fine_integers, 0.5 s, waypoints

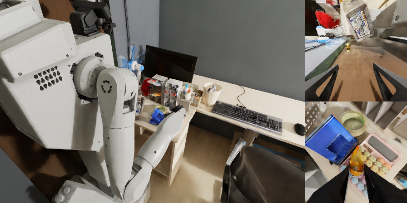R 369 -275 44, 39 41 -82, 72 -69 0, 36. L 393 213 489, -1 -3 -100, -100 1 1, 89. Camera -375 -568 832, 68 38 -62, 49 -87 0
36878,-27487,4420,-25699,-10924,-7993,3577,39257,21307,48854,21980,-22091,179,8941

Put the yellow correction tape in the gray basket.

36837,-27405,6542,-25012,-11964,-7746,0,39257,21307,48854,21980,-22091,179,8941
